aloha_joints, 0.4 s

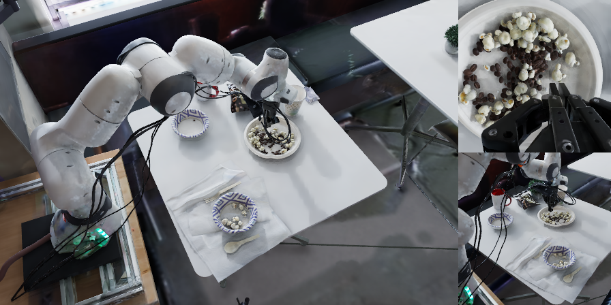R joints 11 48 5 -87 -7 135 22, 681 182 40, 1 -2 -100, 2 100 -2, 8. Camera 219 -604 1115, 21 54 -82, 93 -36 0
[0.191, 0.834, 0.087, -1.523, -0.127, 2.359, 0.378, 0.09]

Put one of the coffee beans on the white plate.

[0.173, 0.863, 0.105, -1.495, -0.115, 2.354, 0.339, 0.00]
